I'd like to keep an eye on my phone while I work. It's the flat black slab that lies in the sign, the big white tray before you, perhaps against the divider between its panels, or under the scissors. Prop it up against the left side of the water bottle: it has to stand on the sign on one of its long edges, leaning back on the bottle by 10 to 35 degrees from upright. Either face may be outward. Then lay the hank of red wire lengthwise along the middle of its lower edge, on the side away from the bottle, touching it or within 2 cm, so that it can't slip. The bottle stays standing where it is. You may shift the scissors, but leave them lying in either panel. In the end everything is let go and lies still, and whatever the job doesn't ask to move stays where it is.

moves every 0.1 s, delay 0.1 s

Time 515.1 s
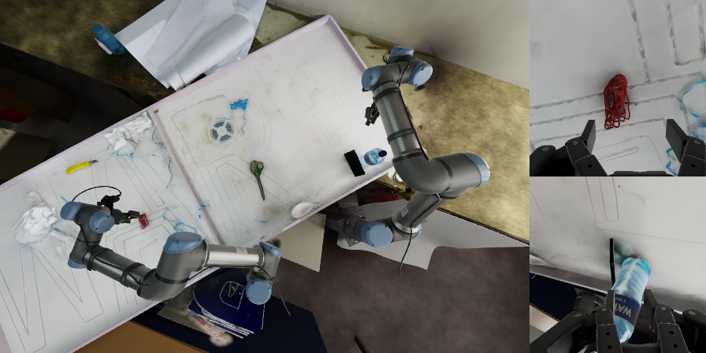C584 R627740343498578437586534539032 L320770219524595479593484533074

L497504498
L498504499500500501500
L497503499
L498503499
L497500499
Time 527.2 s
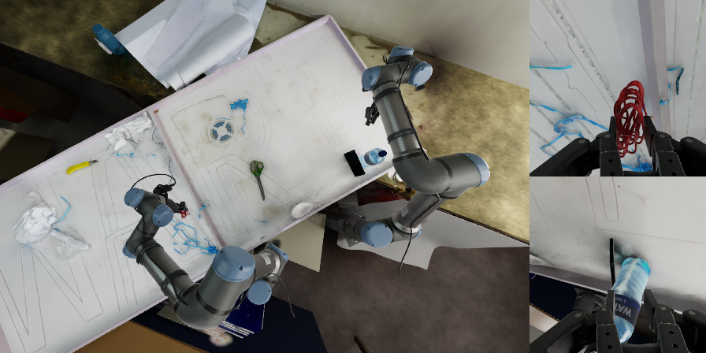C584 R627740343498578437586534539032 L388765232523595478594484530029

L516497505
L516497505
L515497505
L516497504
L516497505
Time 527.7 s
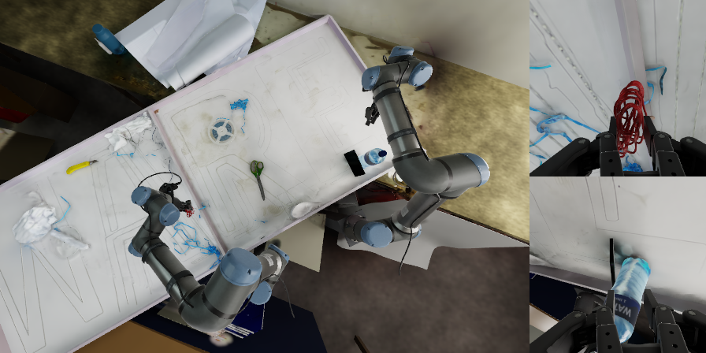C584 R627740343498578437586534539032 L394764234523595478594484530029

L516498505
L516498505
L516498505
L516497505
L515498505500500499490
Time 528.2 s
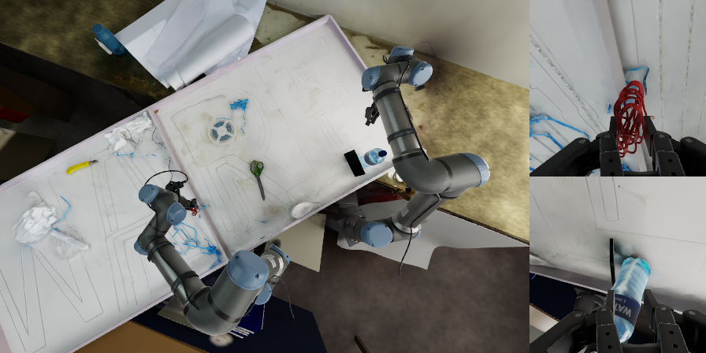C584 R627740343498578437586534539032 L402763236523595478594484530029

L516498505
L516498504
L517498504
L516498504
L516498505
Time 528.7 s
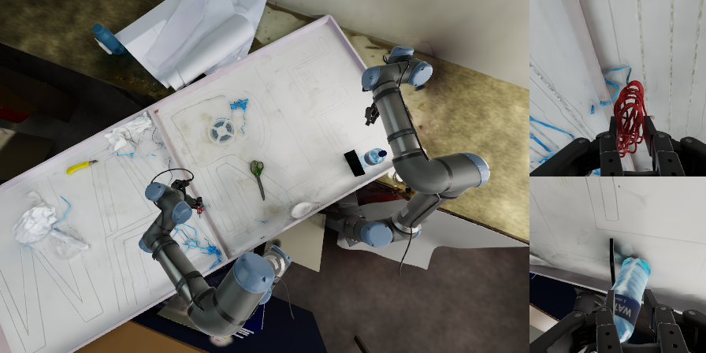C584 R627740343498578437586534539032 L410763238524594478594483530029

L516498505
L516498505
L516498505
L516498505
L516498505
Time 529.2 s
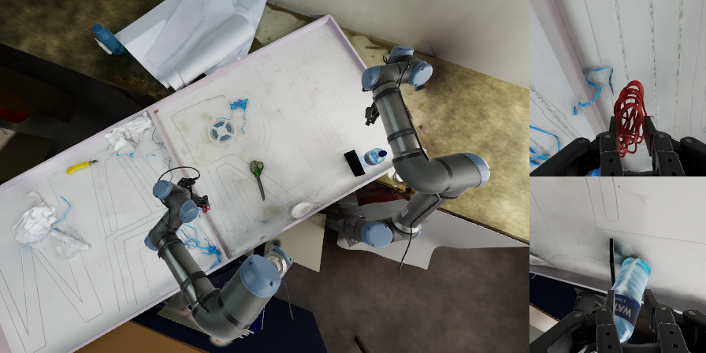C584 R627740343498578437586534539032 L416763240524594478594483530029

L510498503
L510499503
L512499503
L516499505
L516498505
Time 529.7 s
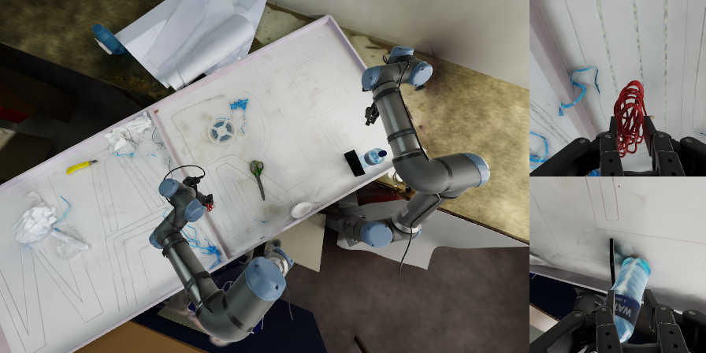C584 R627740343498578437586534539032 L423762242524594478594483530029

L516499505
L516499504
L516499505
L516498505
L516499505
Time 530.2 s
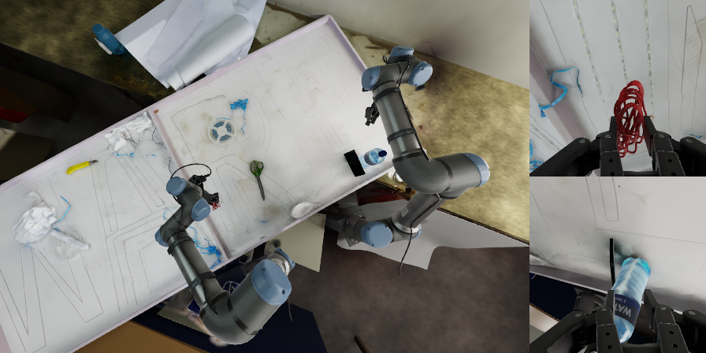C584 R627740343498578437586534539032 L429762243524594478594483530029

L516499504
L516500504
L516499505501500499490
L516499505
L516499505
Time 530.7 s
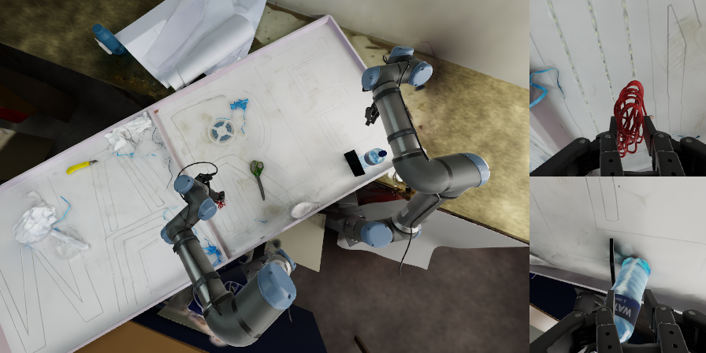C584 R627740343498578437586534539032 L437762246525594478594482530029

L517499504
L516499505
L510499503
L510500503
L512500503
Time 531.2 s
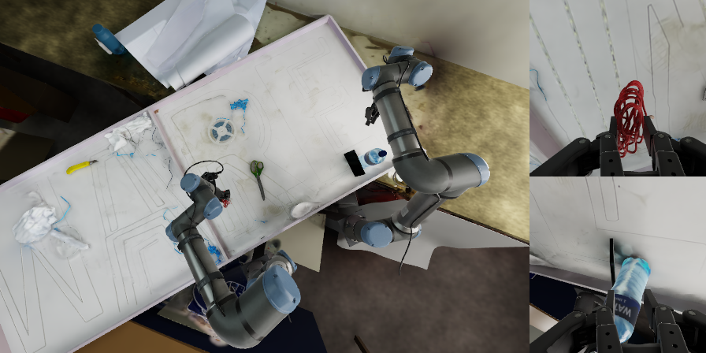C584 R627740343498578437586534539032 L443763247525594478594482530029

L516500505
L516499505
L516499505
L516499505
L516500505
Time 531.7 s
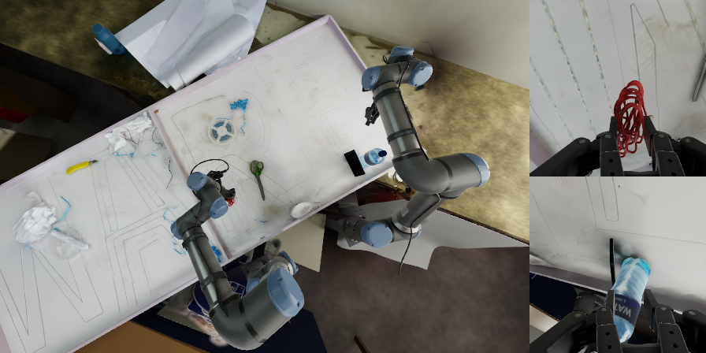C584 R627740343498578437586534539032 L449763249525594478594482530029

L516500504
L511500503
L510500503
L512500504
L516500504
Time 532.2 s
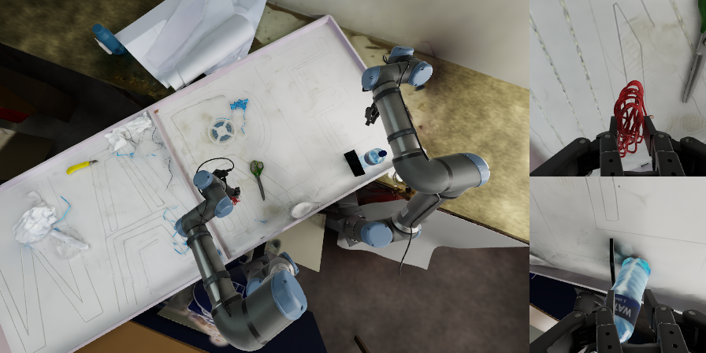C584 R627740343498578437586534539032 L455763250525594478594482530029

L516499505
L516500505
L516500505
L516500504
L516500504
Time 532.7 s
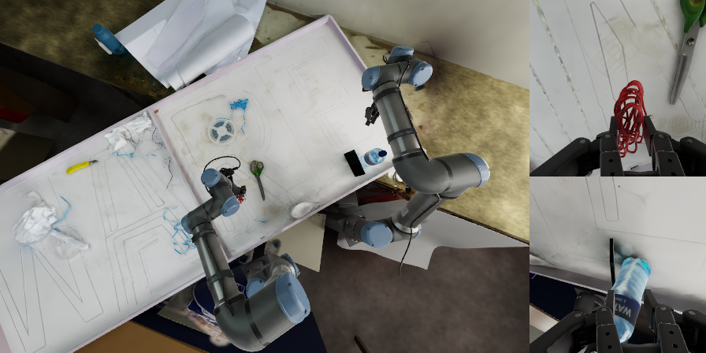C584 R627740343498578437586534539032 L462764252525594478594482530029

L511500503
L511500503
L512499504
L516499505
L516500505
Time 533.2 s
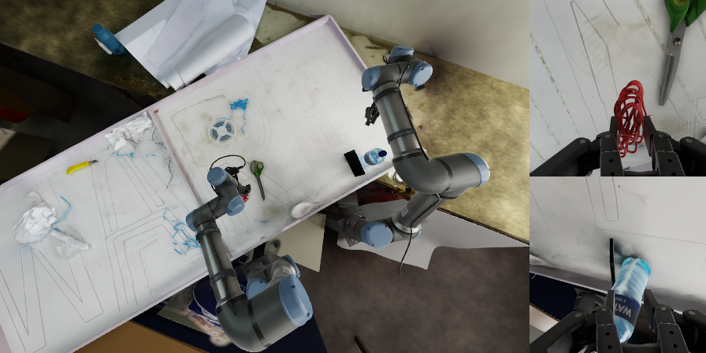C584 R627740343498578437586534539032 L468764254525594478594482530029

L516500505
L516500505
L516500504
L516501504
L516501504500500499490
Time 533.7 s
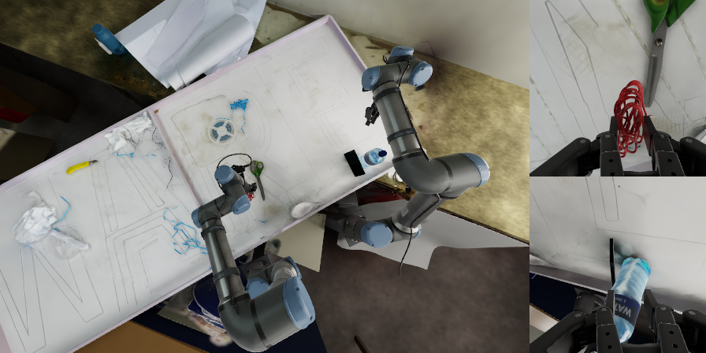C584 R627740343498578437586534539032 L476764256525594478594482530029

L516501505
L516501505
L516500505
L516500505
L516500505
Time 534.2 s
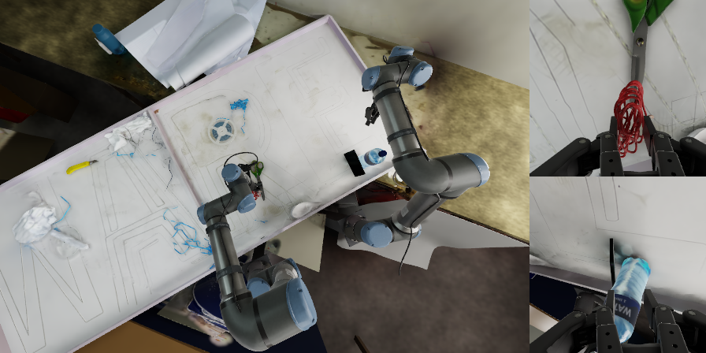C584 R627740343498578437586534539032 L483765257526594478594481530029

L516500506
L516500506
L510500504
L510500503
L511500504
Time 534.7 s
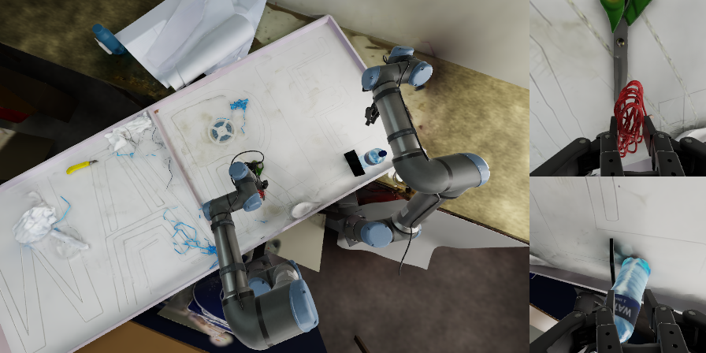C584 R627740343498578437586534539032 L489765259526594478594481530028

L516500505
L516500506
L516500505
L516501505
L516501505
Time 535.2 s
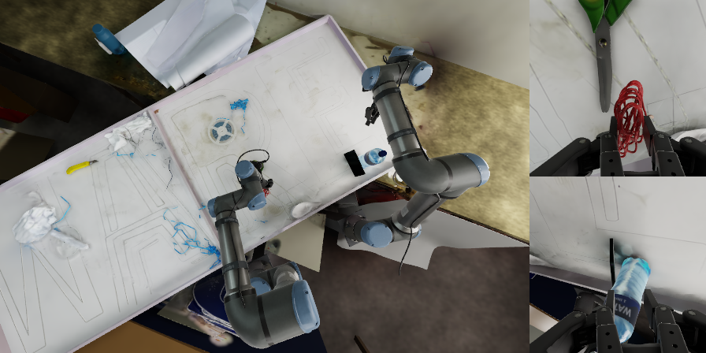C584 R627740343498578437586534539032 L496765261526594478594481530028

L516500506
L516500506
L516500505501500499490
L516500505
L516500505
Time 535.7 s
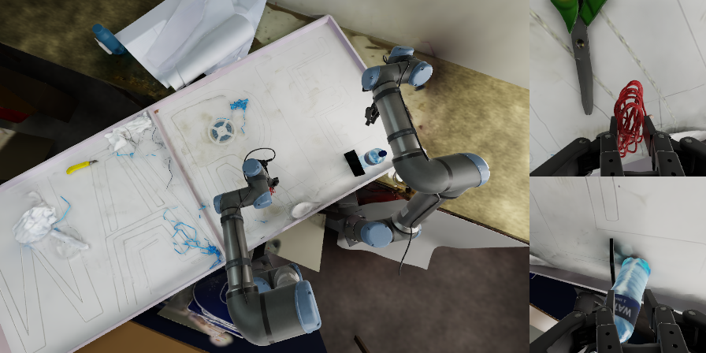C584 R627740343498578437586534539032 L503766263526594479594481530028

L517500505
L516501505
L516500505
L516500505
L516500506
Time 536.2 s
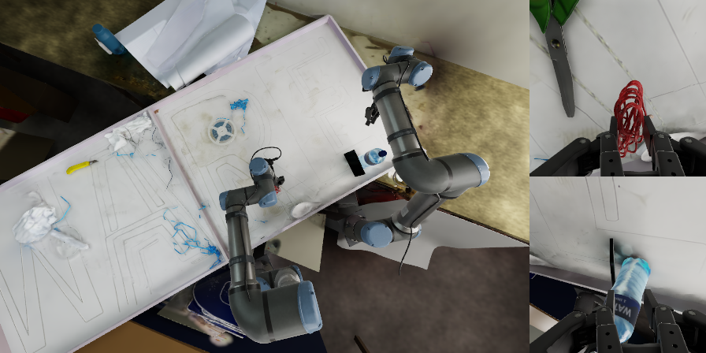C584 R627740343498578437586534539032 L511766265526594479593480530028

L516501505
L516501505
L517500505
L516500506
L516500506
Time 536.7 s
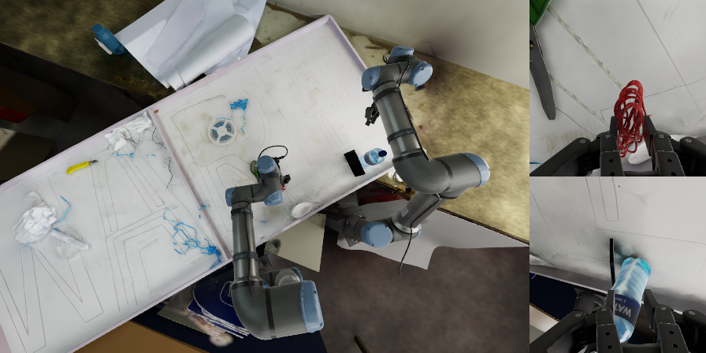C584 R627740343498578437586534539032 L517767267526594479593480530028

L516500505
L517500505
L511500503
L510500504
L511500504
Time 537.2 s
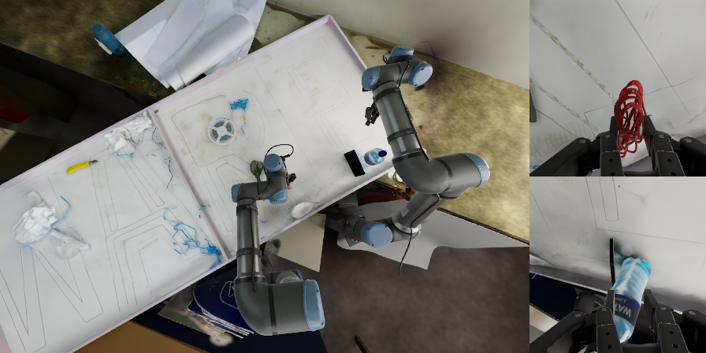C584 R627740343498578437586534539032 L524767268526594479593480530028

L516500505
L517500505
L517500506
L516501506
L516501505
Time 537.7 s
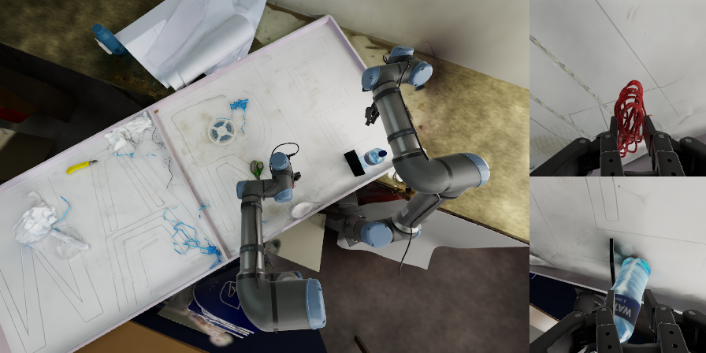C584 R627740343498578437586534539032 L531767270526594479593480530028

L516500505
L517500505
L516500505500499499490
L516501505
L516500505
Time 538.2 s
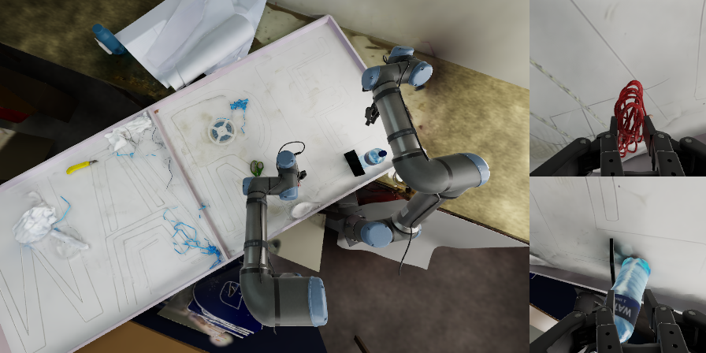C584 R627740343498578437586534539032 L537768272527594479593480530028

L517500505
L517500505
L516501506
L516501506
L516500505
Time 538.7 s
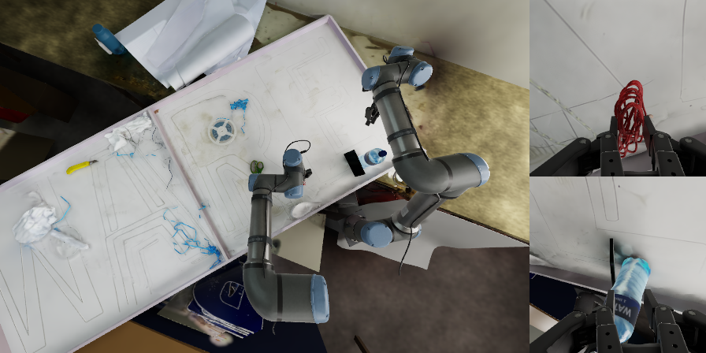C584 R627740343498578437586534539032 L545768274527594479593480530028

L517500505
L517500505
L517501505
L516500505
L516500505
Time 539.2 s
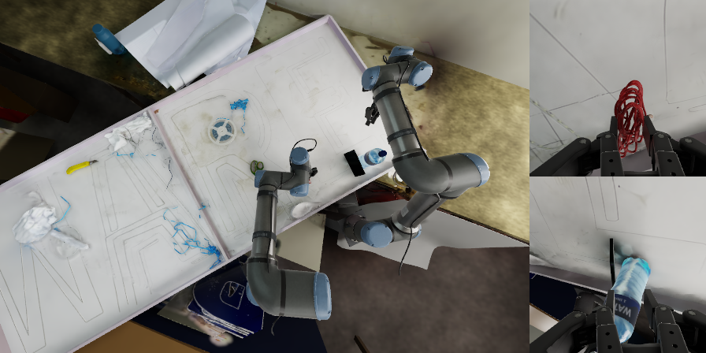C584 R627740343498578437586534539032 L552768276527594479593480530028

L516500505
L517501505
L511500503
L511500503
L512500504
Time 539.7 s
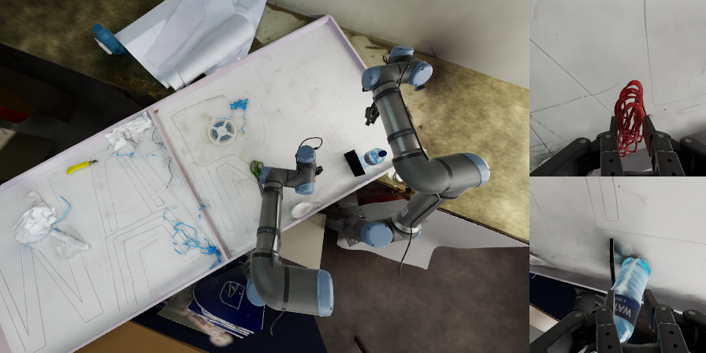C584 R627740343498578437586534539032 L558769278527594479593480530028

L517500505
L517500505
L517500505
L516501505
L516501505500500499490
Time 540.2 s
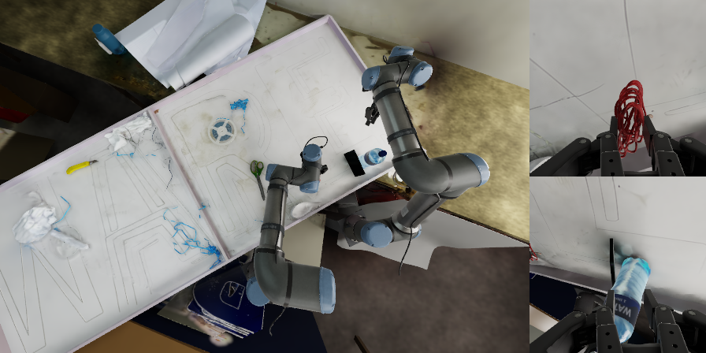C584 R627740343498578437586534539032 L566769280527594479593480530028

L516501504
L517500505
L517500505
L517501505
L516501505
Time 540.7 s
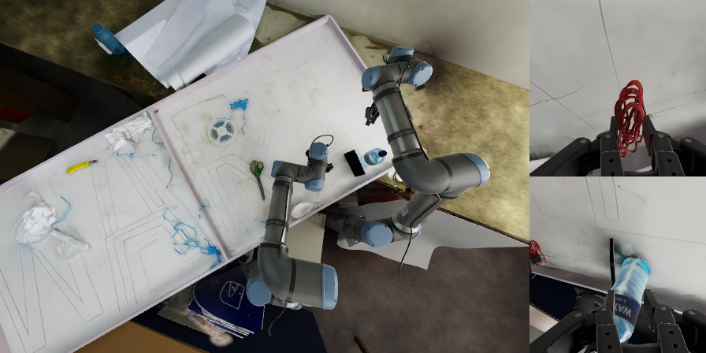C584 R627740343498578437586534539032 L573770282528594479593479530028

L516501504
L516500505
L517501504
L517501505
L517502504
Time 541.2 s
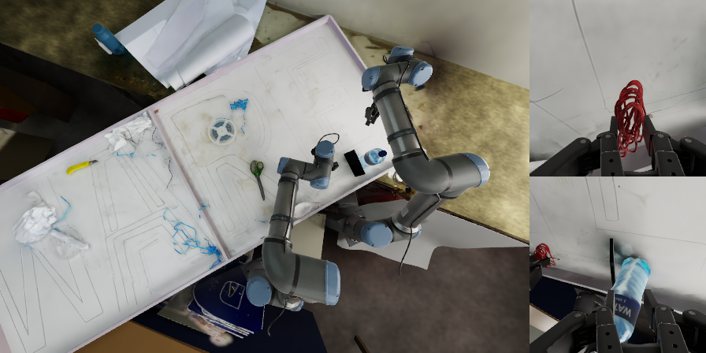C584 R627740343498578437586534539032 L580770284528594479593479530028

L516502504
L516503504
L516502505
L516502505
L516502505
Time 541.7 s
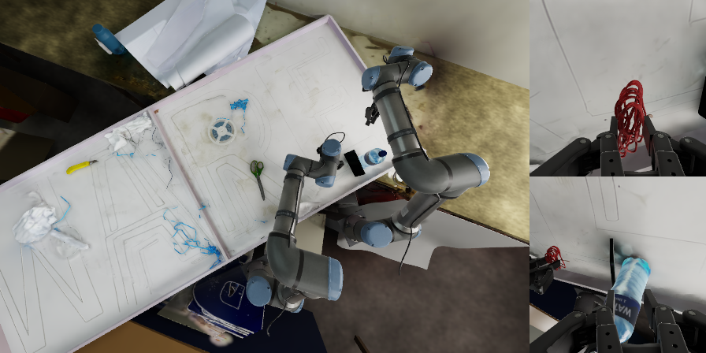C584 R627740343498578437586534539032 L586771286528594479593479530028

L517503504
L517503504500500499490
L516503504
L516504505
L516504505
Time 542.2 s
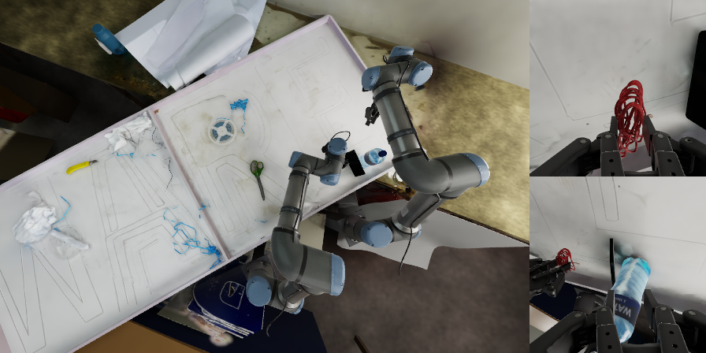C584 R627740343498578437586534539032 L594773288529594479593478530028

L516504505
L515504505
L514504504
L513504503
L511503503
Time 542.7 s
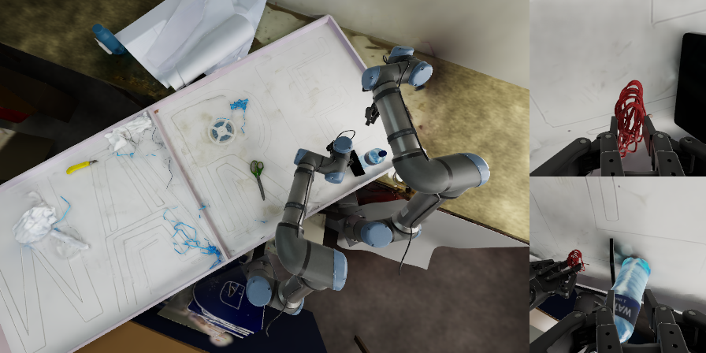C584 R627740343498578437586534539032 L601775290529594479593478530028

L510503503
L508502503
L508502502
L508502502
L508502502
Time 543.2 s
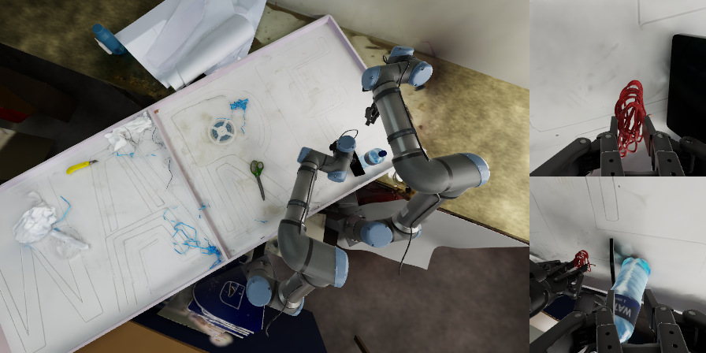C584 R627740343498578437586534539032 L604776291529594479593478530028

L507502502
L506502501
L505502501
L505501501
L504501502
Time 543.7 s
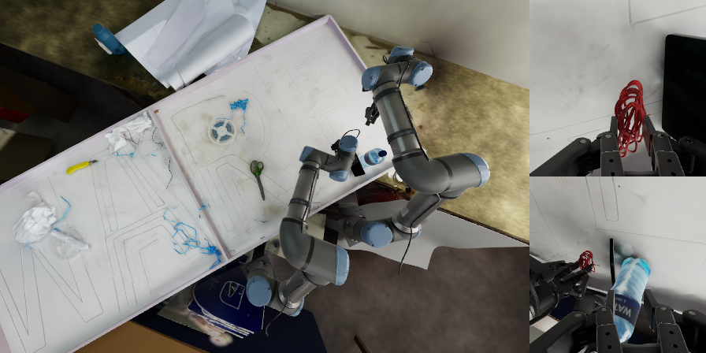C584 R627740343498578437586534539032 L607777292529594479593478530028

L504501501
L504501501
L504500500
L504500501
L503501501
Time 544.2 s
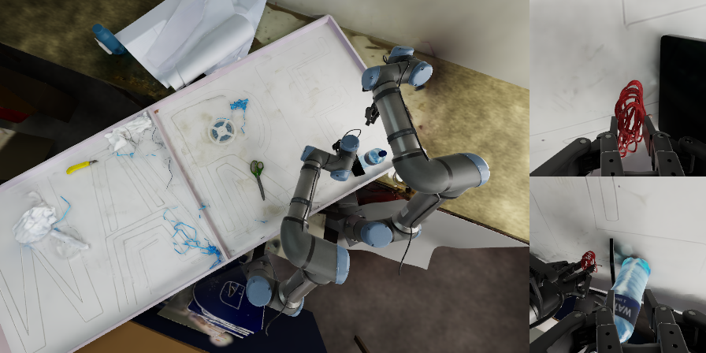C584 R627740343498578437586534539032 L608777292529594479593478530028

L503501501
L503501500
L504500501
L504501501
L503501501
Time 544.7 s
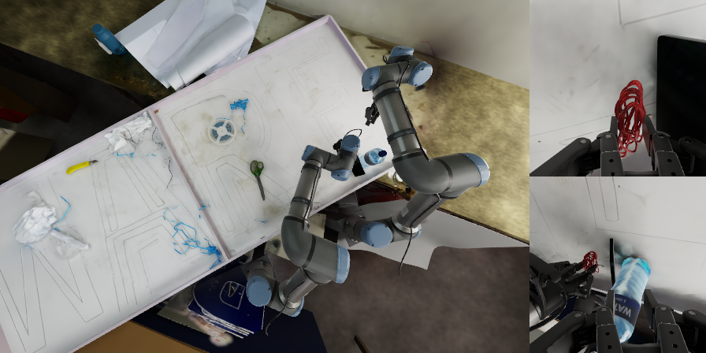C584 R627740343498578437586534539032 L609777292529594479593478530028

L503501500
L503500501
L503500501
hold
hold
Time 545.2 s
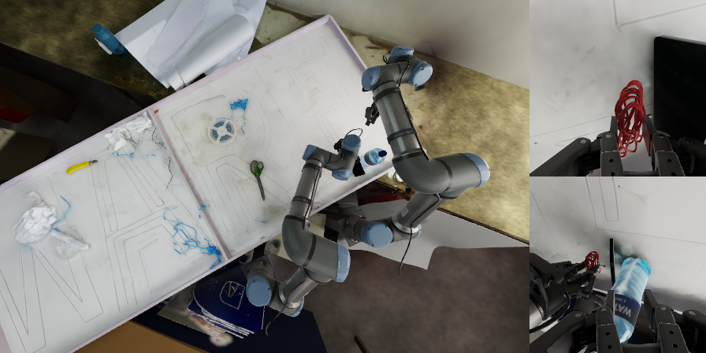C584 R627740343498578437586534539032 L610778293529594479593478530028

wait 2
L501501500
L501502500
L501503500
L501502501
L501502501
L502502501
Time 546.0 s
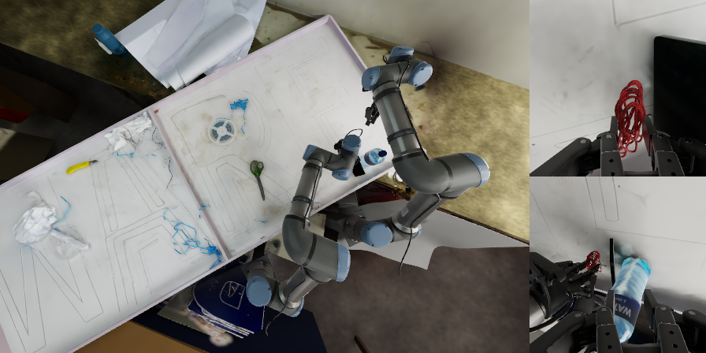C584 R627740343498578437586534539032 L611779293529593479593478530028

L502503501
L501502501
L501502501
hold
L501502501
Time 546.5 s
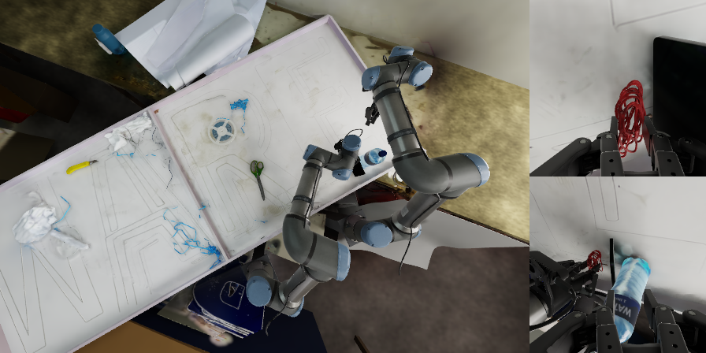C584 R627740343498578437586534539032 L611780293529593479593478530028

L501502501501500500490
L502503501
L501503500
L501503500
L501502501
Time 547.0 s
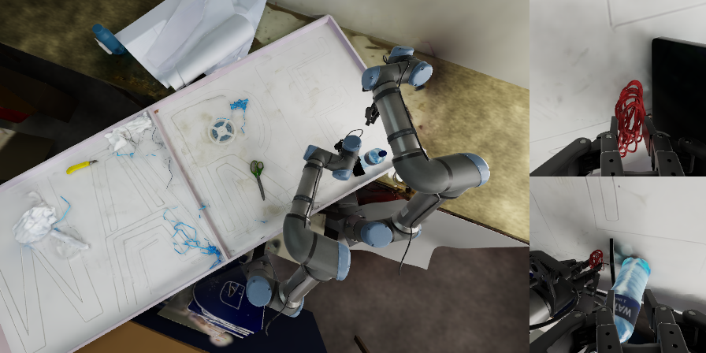C584 R627740343498578437586534539032 L612781293529594480593478530028

L501503501
L501502501
L501503501
L501503501
L501503501
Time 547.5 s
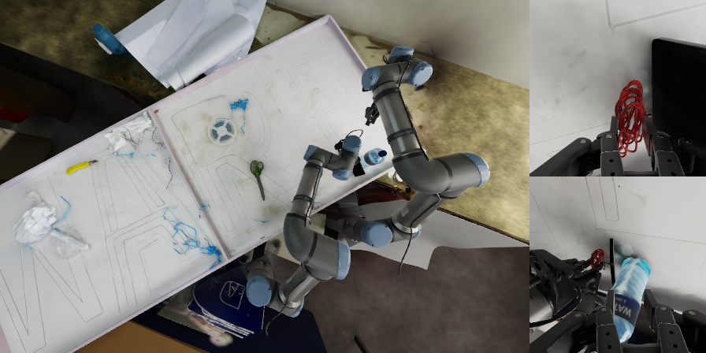C584 R627740343498578437586534539032 L612782293529594480593478530028

L501502501
L501502501
L500502501
L500503500
L500503500
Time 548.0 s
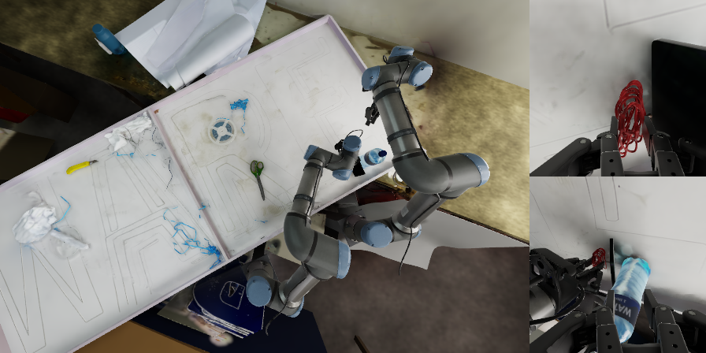C584 R627740343498578437586534539032 L613783294529594480593478530028

L500504500
L500502500
L500503500
L500502500
L500503501
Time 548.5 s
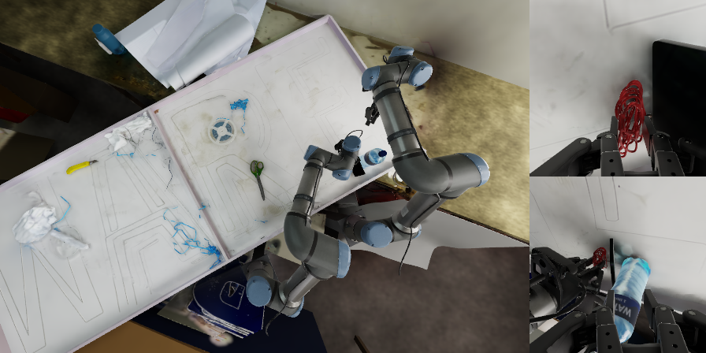C584 R627740343498578437586534539032 L613784294529594480593478530028

L499503500
L499504500
L500503500
L500503501
L499503500
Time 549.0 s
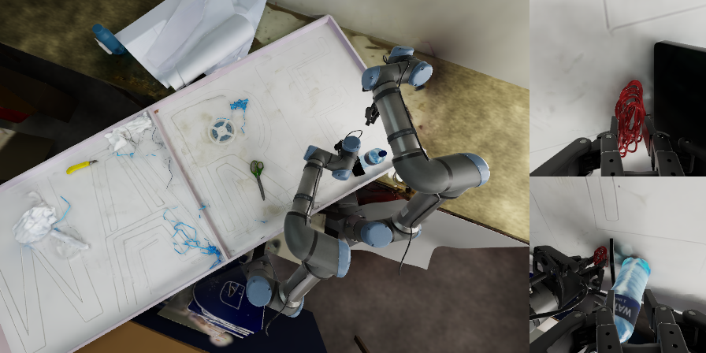C584 R627740343498578437586534539032 L613785294529594480593478530027

L500500500
hold
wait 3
L500499500500500500514
L500499500500500500509
L500499500500500500509
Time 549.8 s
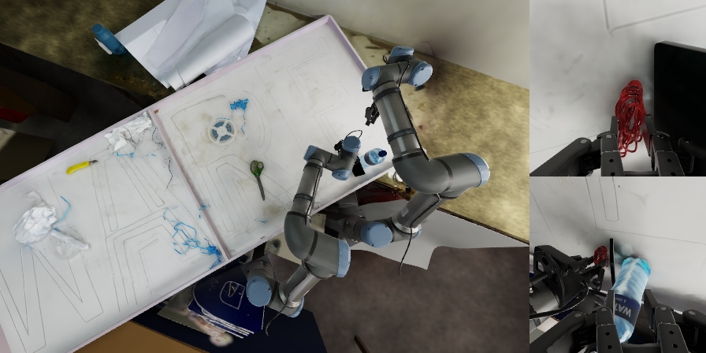C584 R627740343498578437586534539032 L613785294529594480593478530031

hold
hold
hold
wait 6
L500495500
L499490500
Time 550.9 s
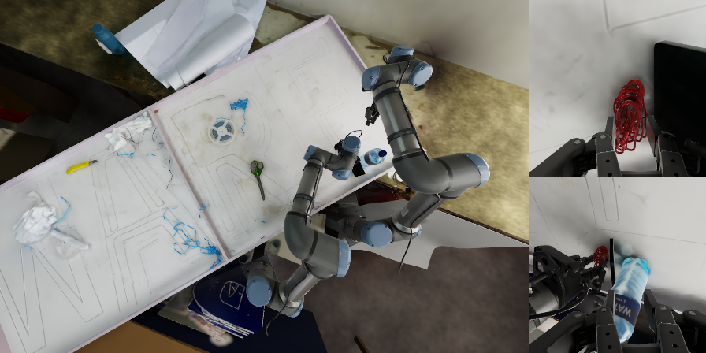C584 R627740343498578437586534539032 L613785294529594480593478530036

L497480500
L496473501
L488463505
L482458509
L476455512
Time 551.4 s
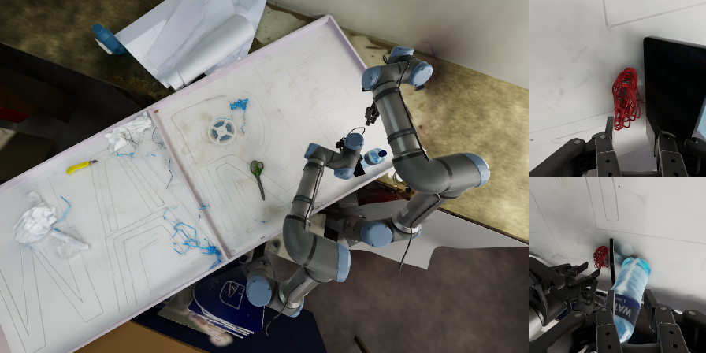C584 R627740343498578437586534539032 L610771295529594480593478530036

L476455513
L479461511
L483467509
L490483505
L495493503
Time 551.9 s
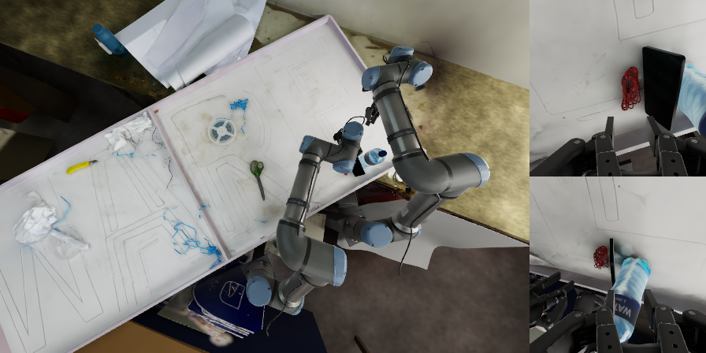C584 R627740343498578437586534539032 L602756299529594480593478530036

hold
hold
hold
hold
hold
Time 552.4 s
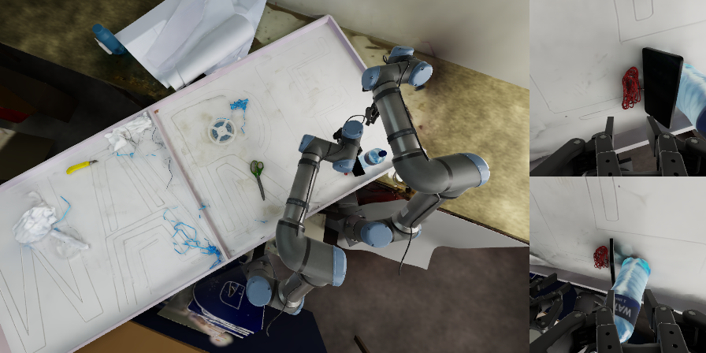C584 R627740343498578437586534539032 L601755299529594480593478530036

hold
hold
hold
hold
hold
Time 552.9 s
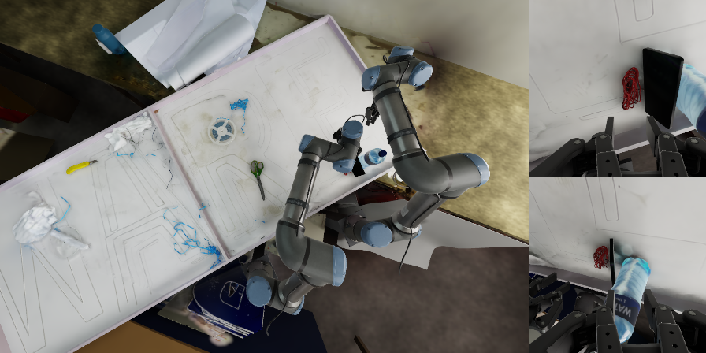C584 R627740343498578437586534539032 L601755299529594480593478530036

hold
hold
hold
hold
hold
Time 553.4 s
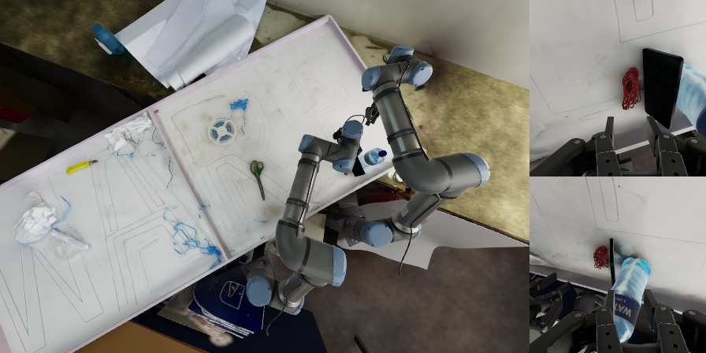C584 R627740343498578437586534539032 L601755299529594480593478530036

done
